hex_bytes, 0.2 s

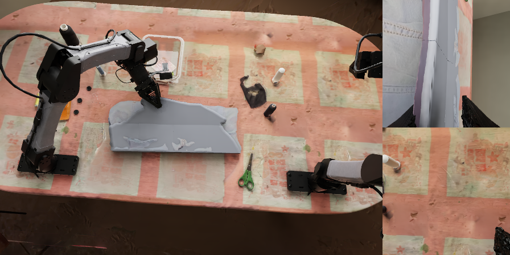R 506 641 408, 1 90 44, 100 2 -5, 94. L -99 851 395, 53 46 -71, 1 -84 -54, 32. Camera 945, 2 94 34, 100 -2 0

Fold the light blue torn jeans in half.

8008008008008008000008058007FA7F67F97F5A9E
